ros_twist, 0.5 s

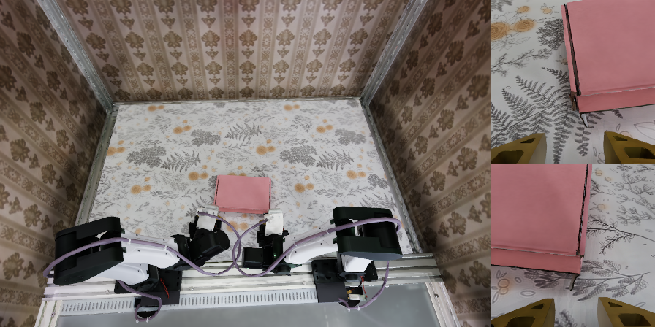R 162 -83 40, 85 -1 -52, 1 -100 3, 23. L 185 117 44, 84 -16 -52, -21 -98 -5, 30. Camera -146 25 935, 52 -3 -86, -5 -100 1

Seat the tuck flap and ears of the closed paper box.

right_twist: {linear: {x: 0.023, y: 0.000, z: -0.010}, angular: {x: 0.05, y: -0.05, z: -0.04}}
right_gripper: {position: 0.024}
left_twist: {linear: {x: 0.016, y: -0.013, z: -0.011}, angular: {x: -0.05, y: -0.01, z: 0.02}}
left_gripper: {position: 0.029}
